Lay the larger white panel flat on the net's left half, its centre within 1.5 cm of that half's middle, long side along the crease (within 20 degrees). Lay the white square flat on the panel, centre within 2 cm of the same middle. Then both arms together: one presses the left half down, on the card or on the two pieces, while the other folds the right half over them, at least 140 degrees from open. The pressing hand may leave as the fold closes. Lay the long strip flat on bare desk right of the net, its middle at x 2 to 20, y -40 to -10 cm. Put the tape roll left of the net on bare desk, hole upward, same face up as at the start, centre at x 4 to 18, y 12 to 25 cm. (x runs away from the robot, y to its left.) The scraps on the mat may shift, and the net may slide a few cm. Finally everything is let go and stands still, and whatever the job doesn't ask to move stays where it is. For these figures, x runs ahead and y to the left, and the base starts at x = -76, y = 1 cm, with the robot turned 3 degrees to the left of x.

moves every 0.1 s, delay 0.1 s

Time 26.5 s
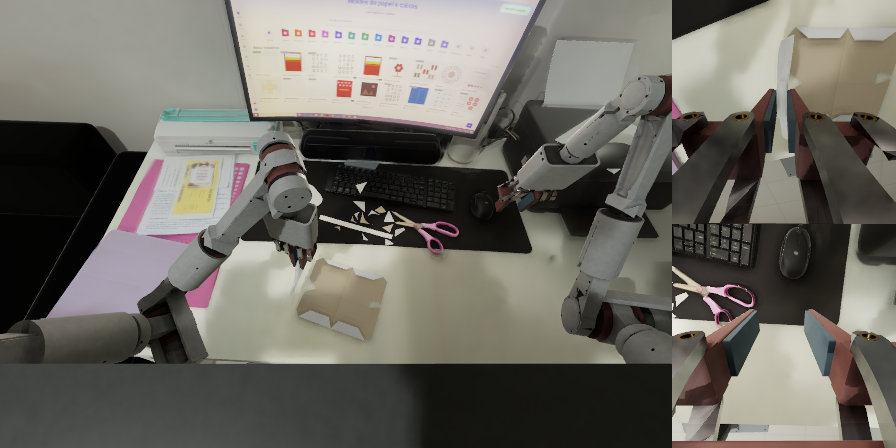C557 R594642351500598518600499500041e607634290 L481654323500600499594500467009e428633290 E500558

L505508499
L510516497
L517522494
L523525492
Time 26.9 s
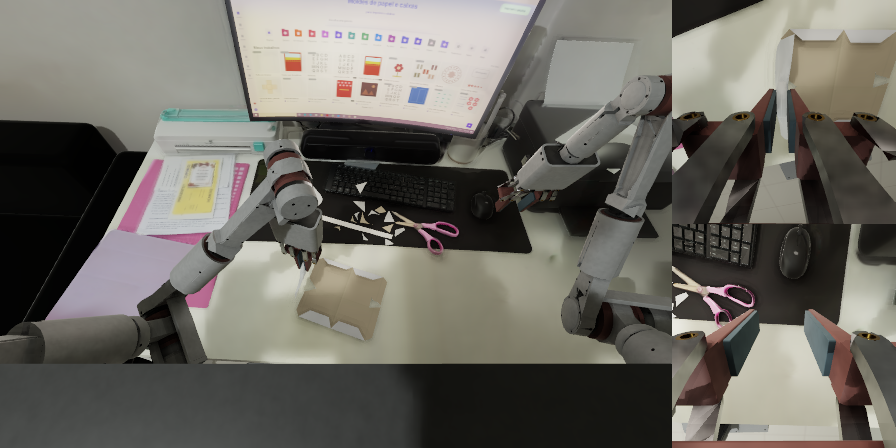C557 R594642351500598518600499500041e607634290 L485658323501600500594500467009e428634289 E500558

L523525491
L520525491
L518523492
L516521493
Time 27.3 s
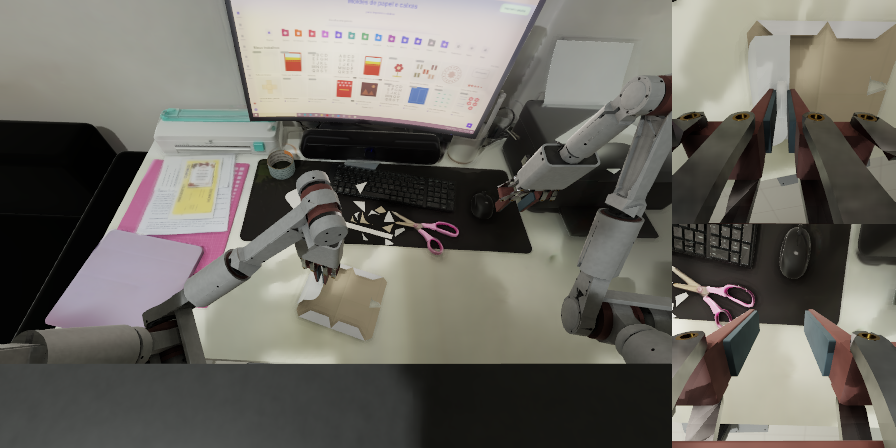C557 R594642351500598518600499500041e607634290 L495669319500600500594500467009e430636285 E500558

L516519493
L515515493
L513513494
L510512496
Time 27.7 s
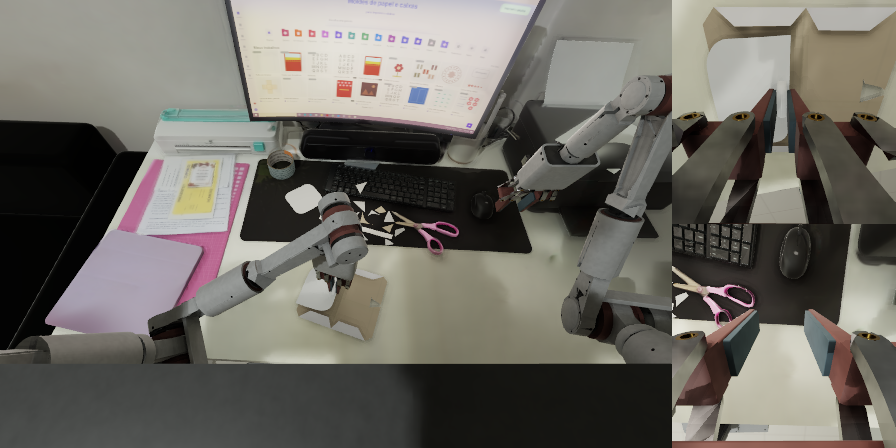C557 R594642351500598518600499500041e607634290 L501676317500600500594500467009e432637283 E500558

L505506498500500501512
L501501499500500501512
L501500500500500500509
hold
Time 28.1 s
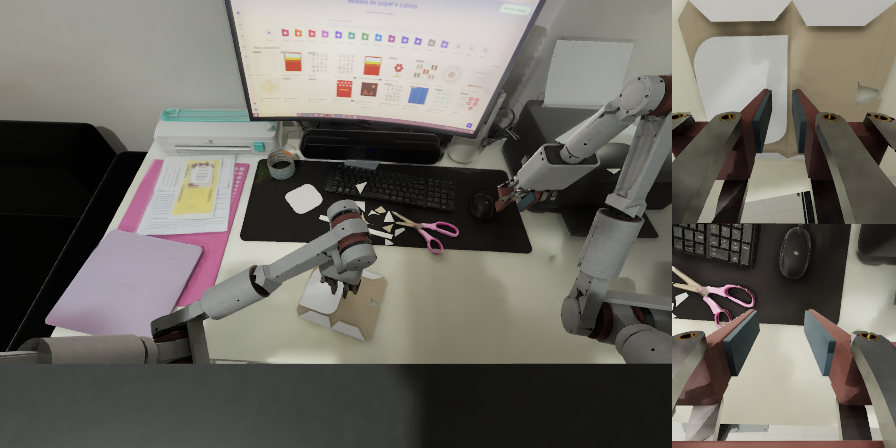C557 R594642351500598518600499500041e607634290 L503678316500600500594500467020e433637282 E500558

hold
hold
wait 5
L500490500
L500480500
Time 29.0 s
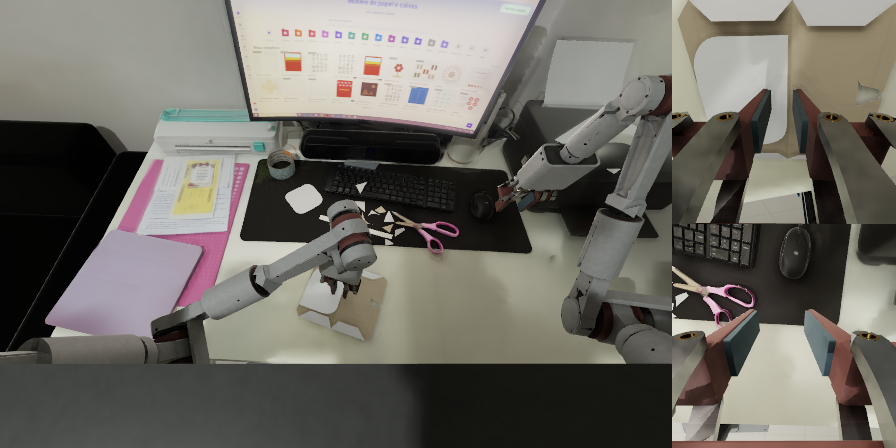C557 R594642351500598518600499500041e607634290 L502678316499600500594501467020e434636283 E500558

L497473512
L494470523
L489479541
L485491554
